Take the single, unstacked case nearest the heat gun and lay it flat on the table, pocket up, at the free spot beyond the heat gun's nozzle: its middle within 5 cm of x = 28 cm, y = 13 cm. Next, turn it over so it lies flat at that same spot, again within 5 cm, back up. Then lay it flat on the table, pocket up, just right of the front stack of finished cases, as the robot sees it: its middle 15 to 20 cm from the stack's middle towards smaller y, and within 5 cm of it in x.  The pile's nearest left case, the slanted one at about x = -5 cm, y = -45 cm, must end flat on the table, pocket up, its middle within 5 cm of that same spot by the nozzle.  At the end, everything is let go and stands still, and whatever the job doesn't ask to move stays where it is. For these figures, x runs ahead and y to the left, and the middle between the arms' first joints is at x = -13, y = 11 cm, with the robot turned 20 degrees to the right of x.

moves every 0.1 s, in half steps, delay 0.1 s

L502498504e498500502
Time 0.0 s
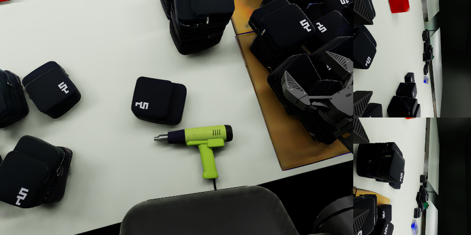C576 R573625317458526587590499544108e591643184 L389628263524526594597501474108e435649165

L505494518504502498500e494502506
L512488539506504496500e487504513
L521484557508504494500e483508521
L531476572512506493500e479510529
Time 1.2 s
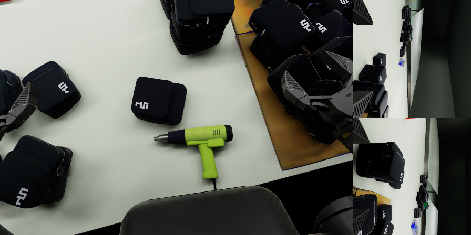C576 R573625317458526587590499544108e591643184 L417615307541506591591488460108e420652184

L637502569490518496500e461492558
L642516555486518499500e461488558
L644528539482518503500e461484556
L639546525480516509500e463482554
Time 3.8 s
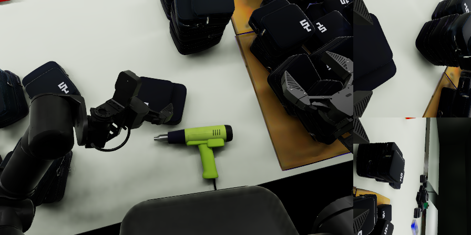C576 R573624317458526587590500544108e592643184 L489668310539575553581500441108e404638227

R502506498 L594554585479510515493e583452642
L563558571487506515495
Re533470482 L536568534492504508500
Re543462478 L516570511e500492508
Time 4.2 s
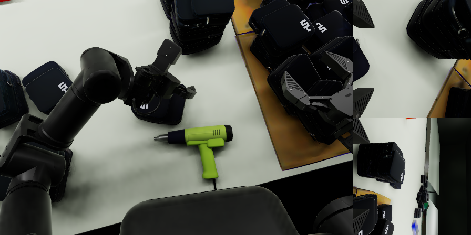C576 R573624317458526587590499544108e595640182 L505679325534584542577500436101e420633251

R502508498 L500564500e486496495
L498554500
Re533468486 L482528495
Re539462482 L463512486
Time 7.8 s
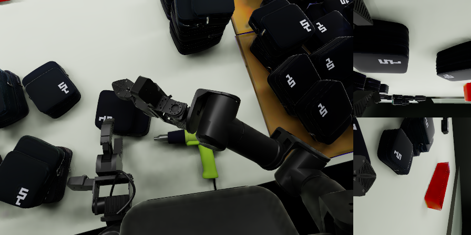C576 R452665314421543544548498588000e577650248 L450679287494540591498408540108e410641171

R510526496496504502500 L496500502
R510518496 L498498502e506500490
R512520497
R512518497496504500500 L496500500
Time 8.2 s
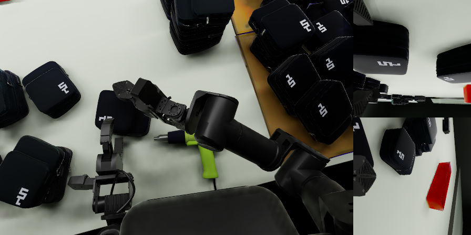C576 R452666314421543544548498588000e577650247 L450680288494540591496408540108e410641170

R512518497 L496498502
R508512498
R504506498
R502504500
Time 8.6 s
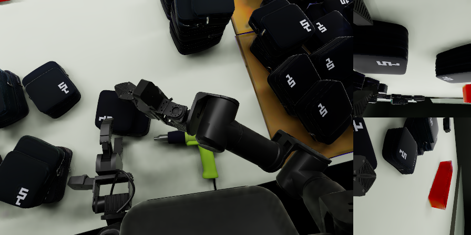C576 R453668313422544545550500587000e578650246 L450680288493540592496408540108e411641170

hold
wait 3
R502520496 L502502498500502500500
R504538494 L506502496
R506552490 L508502494500506500500
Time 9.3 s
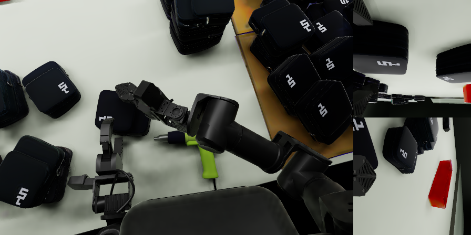C576 R453671313422543545550500587000e579650246 L450680288494540592497408540108e410641170

R504550490 L510502492500508500500
R502532498 L508502492500506502500
R506526502 L508502494500504500500
R508526510496500496500 L506502496
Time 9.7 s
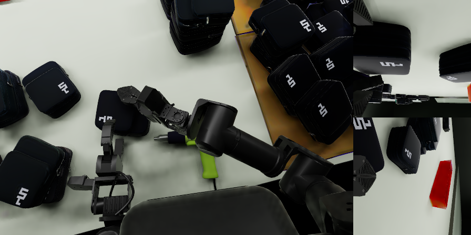C576 R453675313421541546550500587000e580651244 L452680287497539592498408539108e409640170

R507526518496500494500
R509526522496500494500
R511528523496500494500
R511528521496502494500 L501500512
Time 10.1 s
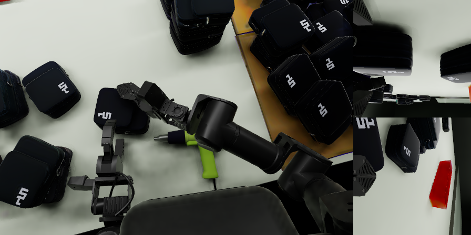C576 R453675316421541545549500587000e579650245 L452680287498540592499408539108e408640170

R511528517496502494500 L501500526
R510526506498500494500e505494512 L498500546
R510526502498500494500e508494510 L495500558
R510526498498500494500 L496498552
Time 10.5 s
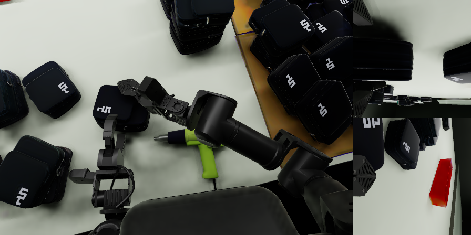C576 R453675319421541545549500587000e579649247 L453681293499540591499408540108e409642173

R510526498496500494500 L496498542
R510526498496500494500 L499500522502500500485
R510526498496500494500 L500498508504500502485
R510524498 L502502500504500502460
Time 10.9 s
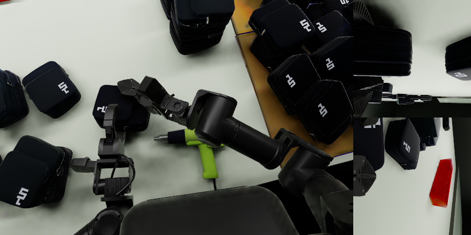C576 R453675319421541545549500587000e579649248 L452681299498539592499408539102e411645177

R510524500 L504504496504500502466
R510522500 L504504496502500502461
R508522498 L502500498504500502476
R514498495 L502476498502502506477
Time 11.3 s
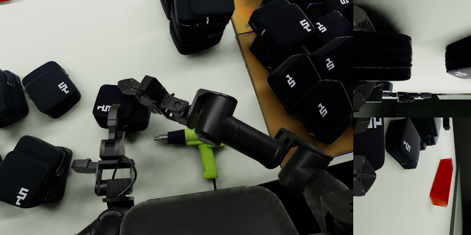C576 R453675319421542545549500587000e580649248 L453681299498537593501407537072e411645177

R520476491 L502454500499504512478
R529440485 L498438504503506514478
R533418480 L496432508505504512490
R593410448502500502500 L500456506504502506490e496496498
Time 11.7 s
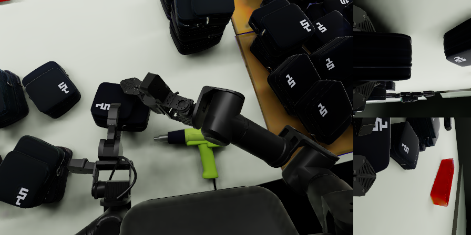C576 R458666316422545544549501587000e588646246 L453672298497537593511408537071e409644177

R648406421504500506500 L502484504
R668428414 L496496502
R658442417504502502500 L498496502
R592472454
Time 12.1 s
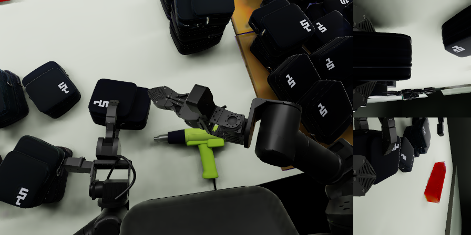C576 R485650301420541545549501587000e607641237 L453671298498537593512408537071e408643177

R529502481
hold
hold
hold
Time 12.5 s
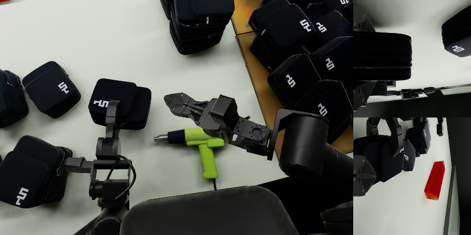C576 R493648297421541545550500587000e618634230 L453670298498537593511408537071e408643177

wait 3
L500492500501506512490
L500486500503510524490
L500478500506518546490
L504470498507526564490
L504466500506532580490
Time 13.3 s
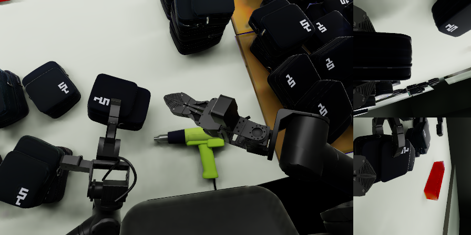C576 R493648297421541545550500587000e618633230 L453665298498532595538413530071e403639179

L504462500508534590490
Re508490508 L500458502511532597490
Re508490508 L502460502511532599490
L502468504510528593490
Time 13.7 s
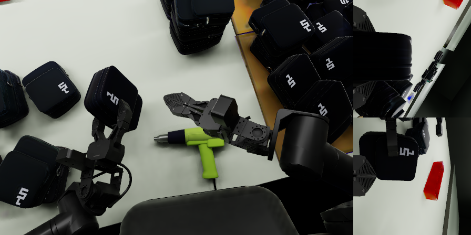C576 R492648297421541545550500587000e619633230 L454658298502526596590458510071e389626186

L502472504510526589490
L502488502506526584490
L502498502502524580490
L502508502500524582490
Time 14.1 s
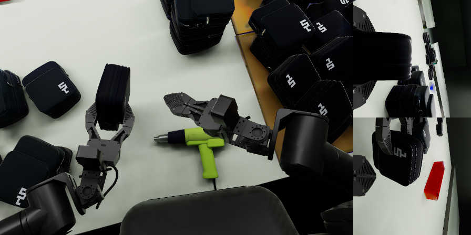C576 R493648297421541545550500587000e619633231 L455657298505525597594530487071e380612194

L506512502500528586490
L506518502500528584490
Re508490508 L506524500500528580490
Re508488508 L508532496499526572490
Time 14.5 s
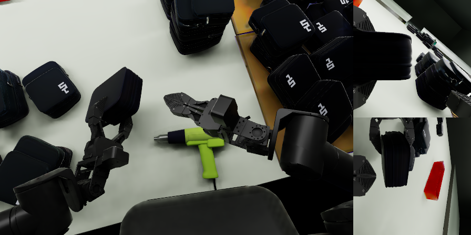C576 R493648297421541545550500587000e619632231 L455661299508529595559576472071e379611198

L508538494497524564490
L508544492498520550490
L506548492498516540490
L502556492497510530490
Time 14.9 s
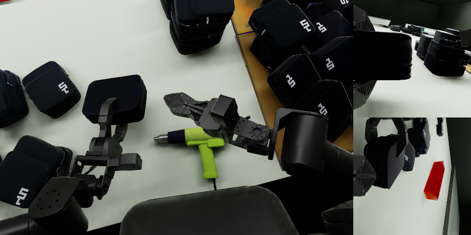C576 R493648297421541545550500587000e620631232 L456667299510532594516593467071e381617201

L502558494499508520490
L500554496499506514490
L498550496500504510490
L502532498
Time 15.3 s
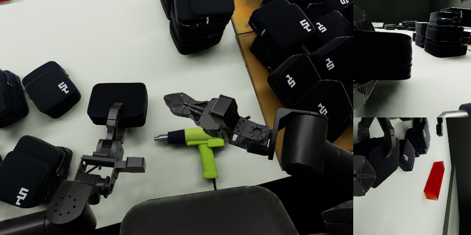C576 R493648297421541545550500587000e620631232 L457677298510534594501594466071e383621204

Re508490508 L500520498
Re508488508 L500508498500500500514
L500506496500500500512
L500506496500500500525
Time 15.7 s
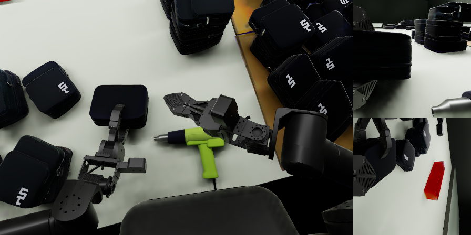C576 R493648297421541545550500587000e621630233 L457681298510533594499594466076e384623204

L500506494498500500519
R482506505 L500508492494500502518
R465512512 L499512488490500504510
R433522523498500498500 L501512484484500503508
